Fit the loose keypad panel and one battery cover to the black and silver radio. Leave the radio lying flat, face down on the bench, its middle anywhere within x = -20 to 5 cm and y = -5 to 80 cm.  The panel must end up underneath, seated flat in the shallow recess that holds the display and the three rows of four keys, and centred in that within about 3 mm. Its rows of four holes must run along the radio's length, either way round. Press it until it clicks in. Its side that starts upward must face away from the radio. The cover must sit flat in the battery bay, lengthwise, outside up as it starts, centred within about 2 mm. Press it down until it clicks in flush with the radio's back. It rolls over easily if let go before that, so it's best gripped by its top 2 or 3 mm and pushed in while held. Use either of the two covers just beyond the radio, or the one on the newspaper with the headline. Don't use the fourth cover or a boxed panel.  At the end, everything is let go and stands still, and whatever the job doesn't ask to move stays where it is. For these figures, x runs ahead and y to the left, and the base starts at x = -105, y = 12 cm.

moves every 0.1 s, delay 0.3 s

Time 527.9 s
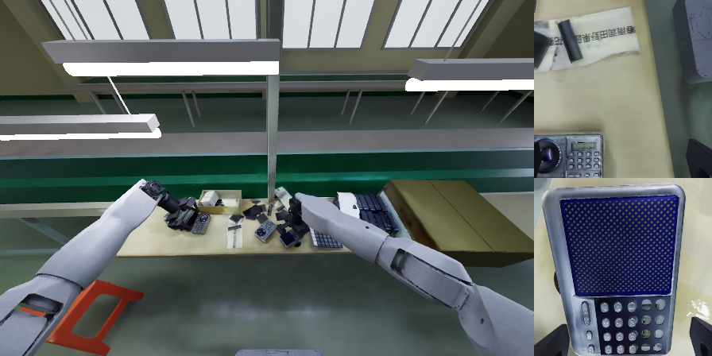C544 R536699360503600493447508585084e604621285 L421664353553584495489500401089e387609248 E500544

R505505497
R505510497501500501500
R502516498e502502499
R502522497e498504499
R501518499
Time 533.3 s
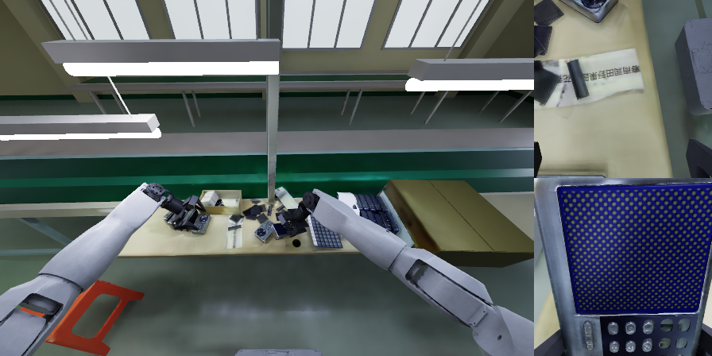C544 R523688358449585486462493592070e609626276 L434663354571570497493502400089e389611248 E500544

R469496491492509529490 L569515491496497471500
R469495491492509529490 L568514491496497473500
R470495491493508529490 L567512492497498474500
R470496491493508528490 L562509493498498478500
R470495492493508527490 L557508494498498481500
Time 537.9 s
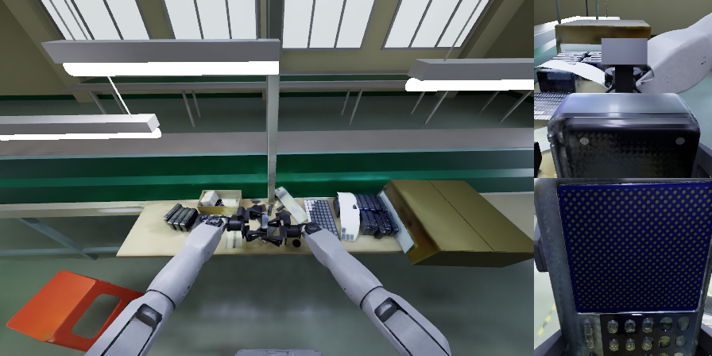C544 R497680351400499498498501600070e587644256 L499667353600499502502500400089e425639249 E500544

L500502500
L500502500
L500502500
hold
hold
hold
hold
hold
L500502500
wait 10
L500502500500500500466
L500502500500500500466
R500501499 L500502501500499500480
R499501498 L500502502500499500486
R499501498 L500502501500499500486
L500502501500499500486
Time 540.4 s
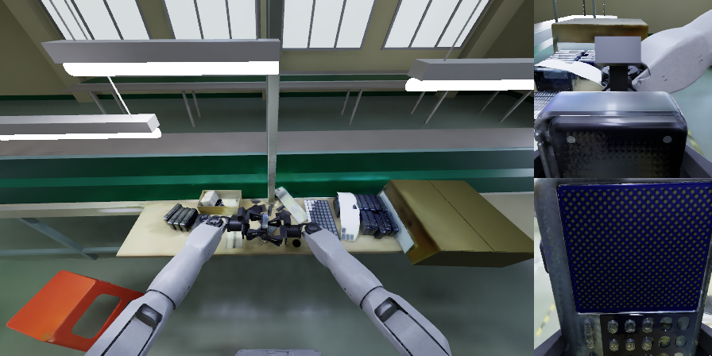C544 R497680352400500499499501600070e587644256 L499667352600499501501500400071e425639249 E500544

L500502501
L500502501
L499502501
L500502501
L500502501
L500502501
L499502501
L499502501
R499502499500500500520 L500502501
R499502499500500500520 L500502501
R499502499500500500516
R501505502 L499501497
R503506503 L500501497
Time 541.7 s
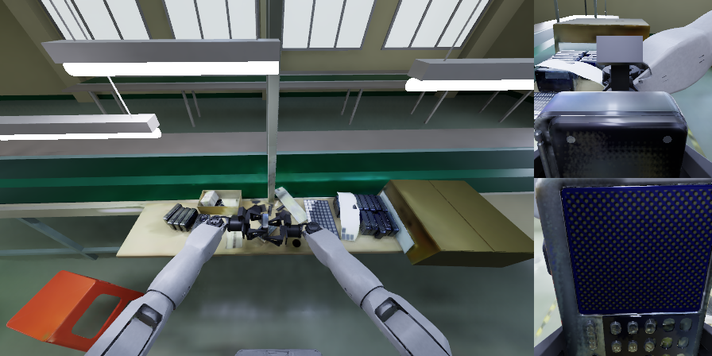C544 R497678351400499498498500600087e587644256 L500667353600500504504500400071e425639249 E500544

R503504502
R502504502
R504503501 L499501500
R507502501
R515503500 L494504500500500505490
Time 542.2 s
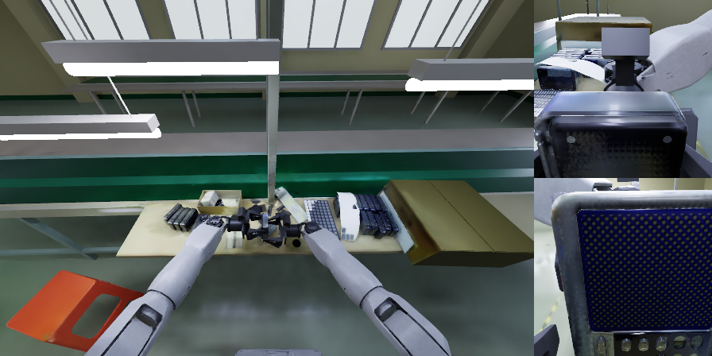C544 R496678351400499498498500600088e587644256 L500668353600500503503500400071e424639249 E500544

R524502500 L489506500500500509490
R537503500 L477511500500500516490
R544504500 L471511501501500520490
R546505500 L462514501501501527490
R543504499 L456514502501501530490
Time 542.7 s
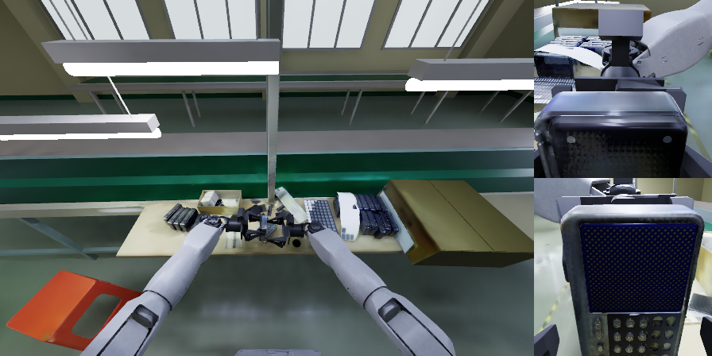C544 R503678352400499498498501600088e591644255 L496671352599511503503498400071e420636248 E500544

R534503499 L453514503502500532490
R526503498 L453514504502500532490
R515503499 L454513503502501532490
R507503499 L454514502501501532490
R502502498 L455513503502500531490
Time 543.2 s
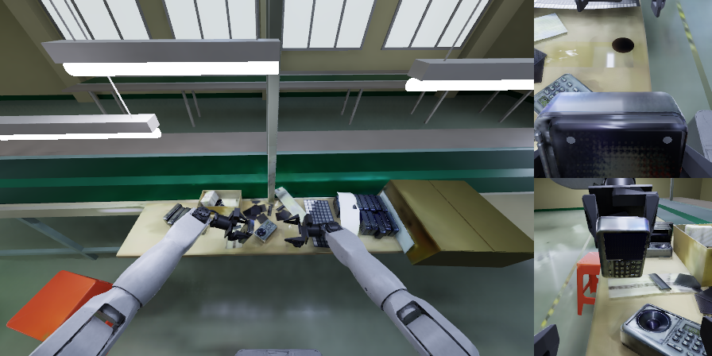C544 R522679352400500499499501600088e599643254 L476679352581559501503499400071e404626248 E500544

R501502498 L456512504502501531490
R501502499 L456513503501501531490
R500502499 L456513504501501531490
R500502499 L463514505502500526490
R500502499 L469516505502500522490
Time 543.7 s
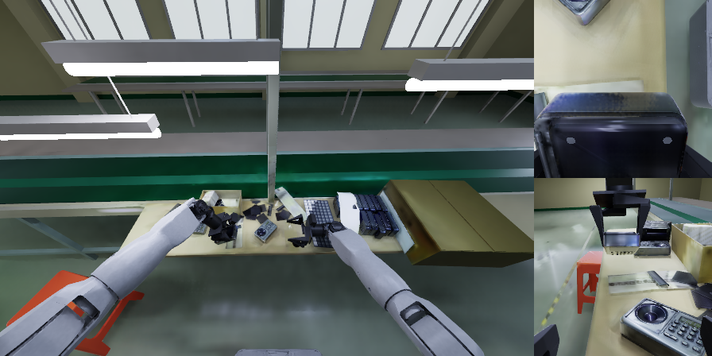C544 R524679352400499499499500600088e601642254 L453688350537593499502498400071e395617251 E500544

L478521503501500516490
R500502499 L484524502500501511490
R500502500 L491524502500500506490
R500502500 L498521503
L501516502
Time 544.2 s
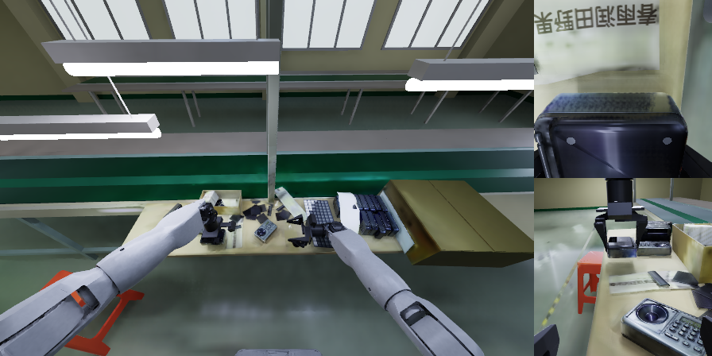C544 R524679352400499498498501600088e601642254 L438698350502600499501499400071e394614255 E500544

L501513500
L500507500
L498505500
L499503501
L499502501
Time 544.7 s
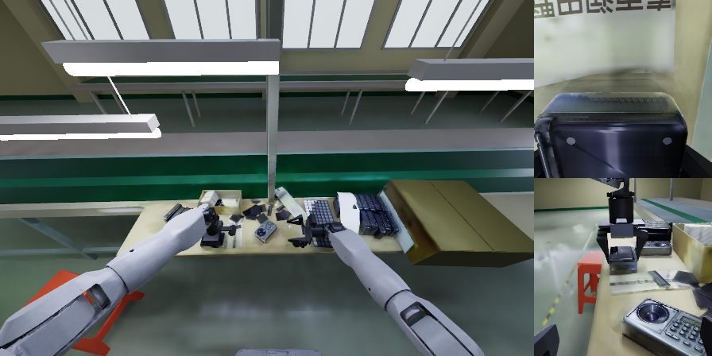C544 R524679352400499498498501600088e601642254 L439704350501600499502499400071e397616256 E500544

L499503501
L499503501
L499502501
hold
hold
hold
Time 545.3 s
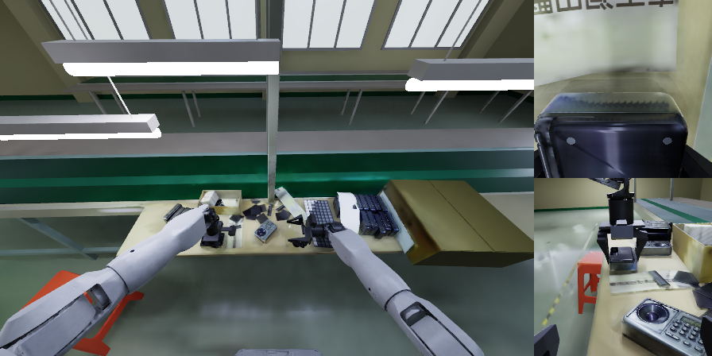C544 R524679352400499498498501600088e601642254 L438704350501600499501499400071e397616256 E500544

R501502500
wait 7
L500502500
R500502500 L500502500
hold
hold
hold
hold
hold
L500505500
L500508500
L501507499
L502507498
L501507498
L501508499
L501509499
L500500500
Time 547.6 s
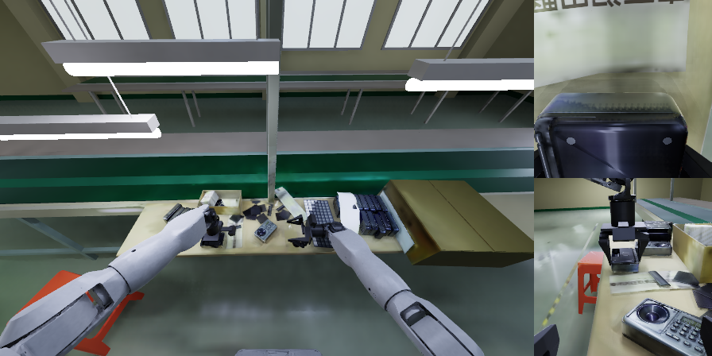C544 R524679352400499498498501600088e601642254 L438705351501600500502500400070e398616256 E500544

L500500500
hold
L501504498
L500502498500500500515
L500502498500500500515
L499497498500500500512
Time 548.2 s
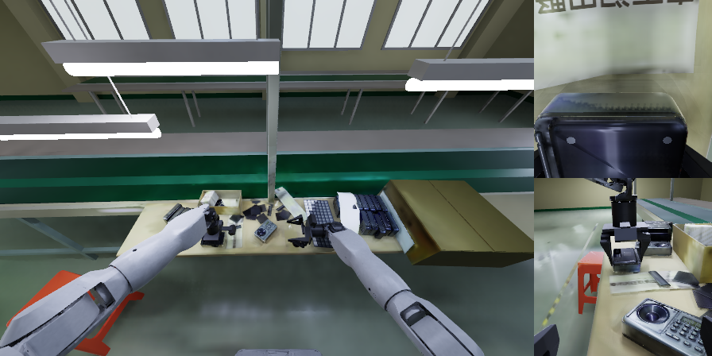C544 R524679352400499498498501600088e601642254 L438705352501600500502500400071e398616257 E500544

L500492499
L503486502500499500500
L505482505500498500500
L514479514500495500500
L522479521500493500500
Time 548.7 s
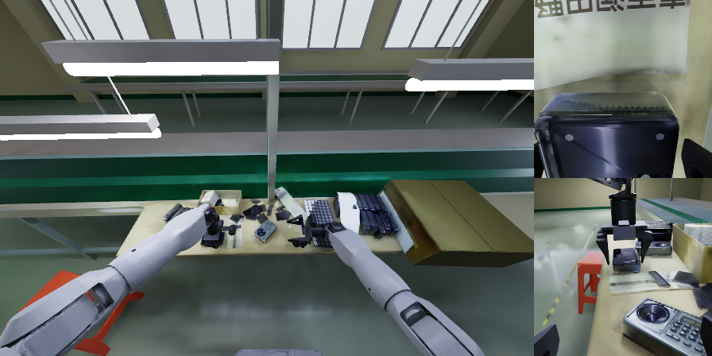C544 R524679352400499498498501600088e601642254 L439703351501600499502499400083e398616258 E500544

L532485530501491499500
L541491534501490499500
L539502531500490499500
L536507528500491499500
L525511520500494500500
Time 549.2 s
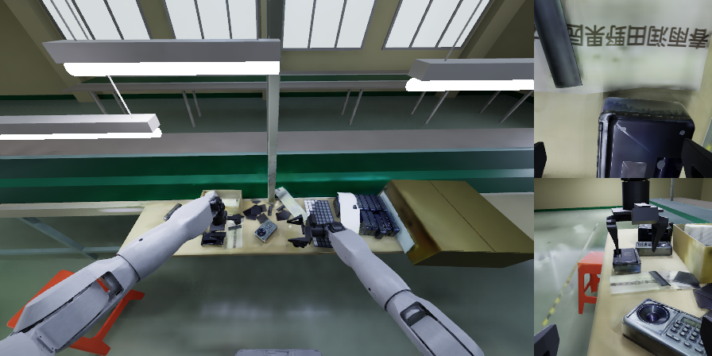C544 R524679352400499498498501600088e601642254 L448695362500600500515500401083e404616265 E500544

L517511513500496500500
L509509506
L501509502
L498507500
L499504500
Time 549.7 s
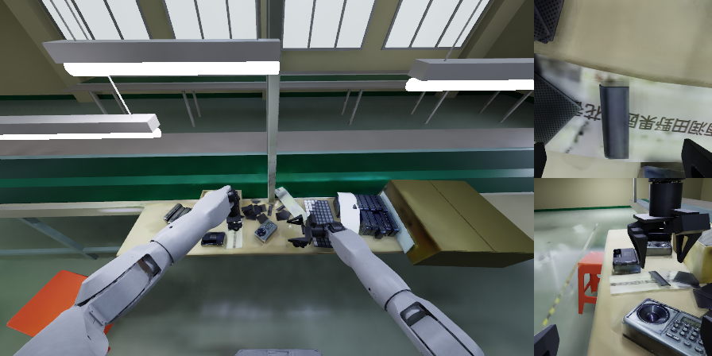C544 R524679352400499498498501600088e601642254 L460698371501600499524499403083e417619274 E500544

L500502500
L499502500
L500502500
Le502505497
hold
L500503498
L501503498
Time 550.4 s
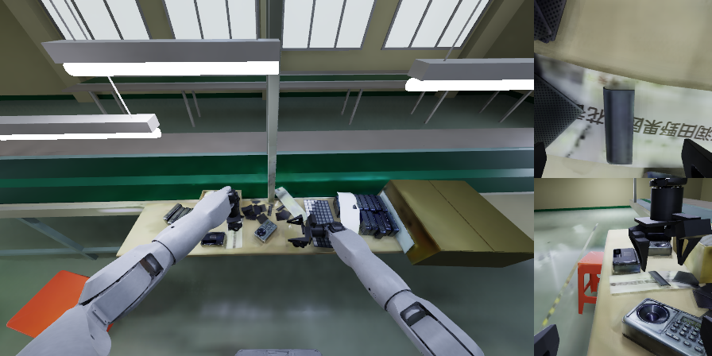C544 R524679352400499498498501600088e601642254 L458699372500600500525500403083e418619274 E500544

L501502499
hold
hold
L501502500
L500502500
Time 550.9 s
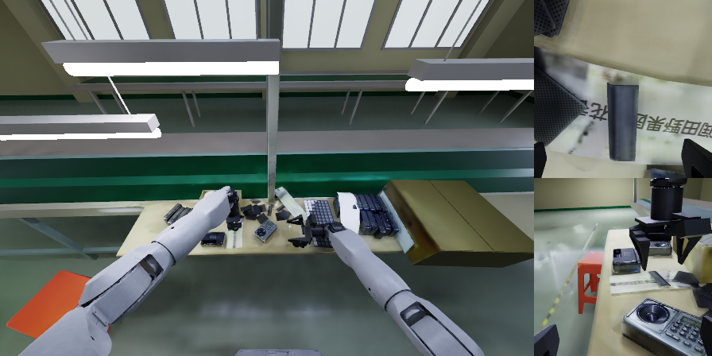C544 R524679352400499498498501600088e601642254 L458699372500600500525500403083e418620274 E500544

hold
hold
hold
hold
hold
L500502500
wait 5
L499505499500500500460
L498509498500500500460
L496515496500499500468
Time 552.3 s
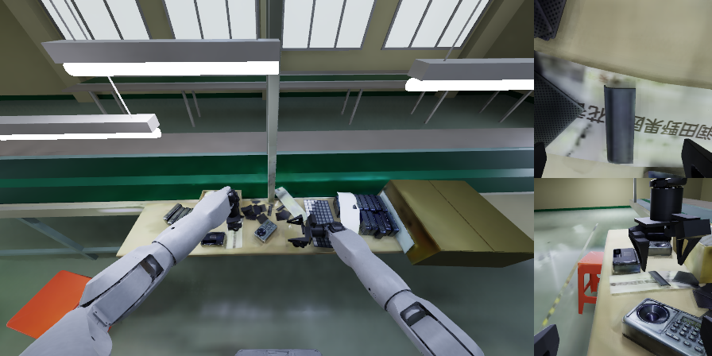C544 R524679352400499498498501600088e601642254 L458699371500600500525500403083e418620273 E500544

L495519494500499500489
L497517495
L499514497
L501509500
L502506501
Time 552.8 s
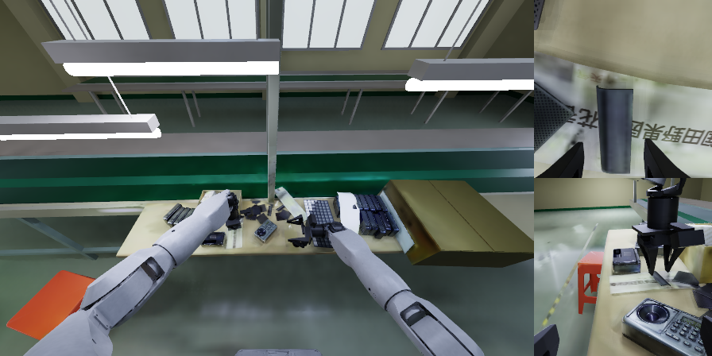C544 R524679352400499498498501600088e601642254 L456704369500600499526499403037e419622272 E500544

L501503501
L500502501
hold
hold
hold
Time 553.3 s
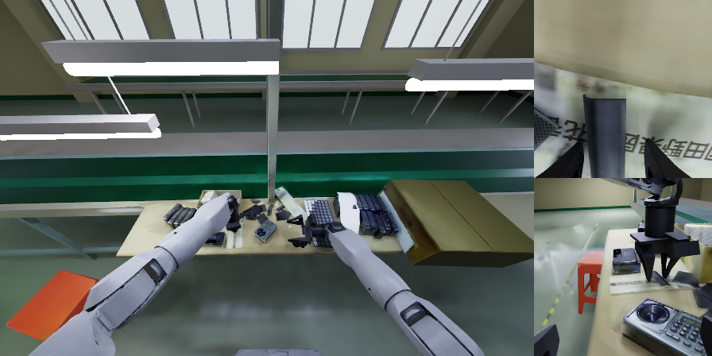C544 R524679352400499498498501600088e601642254 L457707369500600499526499403037e420623272 E500544

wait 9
R499502500
hold
hold
R500502500
hold
R500502500
hold
hold
hold
R500502500
R500502500
L500498500
L500495500
R500502500 L500495501
R500502499 L499495502
R500502500 L499500502
L499503502
L500505500
R500502499 L500506500
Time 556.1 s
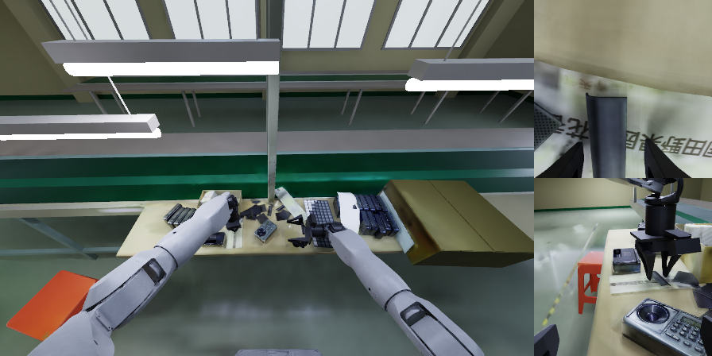C544 R524679352400499498498501600088e601642254 L457705369500600499526499403037e420622272 E500544

R500502499 L500505500
L501503500
L502502500
L502502500
L502502500
